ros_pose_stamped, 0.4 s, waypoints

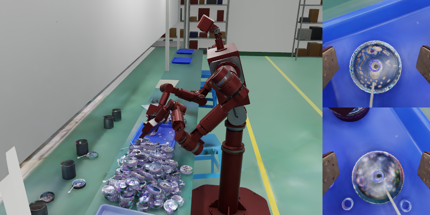R 431 -18 46, 34 49 -80, 85 -52 5, 74. L 450 97 45, 55 -21 -81, -39 -92 -3, 74. Camera 122 1766 844, 13 -93 -34, -99 -14 0
right_pose: {position: {x: 0.4310, y: -0.0180, z: 0.0460}, orientation: {x: -0.824, y: -0.472, z: -0.283, w: 0.133}}
right_gripper: {position: 0.0736}
left_pose: {position: {x: 0.4496, y: 0.0972, z: 0.0451}, orientation: {x: 0.931, y: -0.192, z: 0.307, w: 0.048}}
left_gripper: {position: 0.0740}

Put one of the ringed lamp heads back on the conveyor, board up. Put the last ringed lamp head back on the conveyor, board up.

right_pose: {position: {x: 0.4308, y: -0.0229, z: 0.0329}, orientation: {x: -0.827, y: -0.472, z: -0.275, w: 0.130}}
right_gripper: {position: 0.0737}
left_pose: {position: {x: 0.4516, y: 0.0986, z: 0.0340}, orientation: {x: 0.932, y: -0.191, z: 0.304, w: 0.053}}
left_gripper: {position: 0.0739}
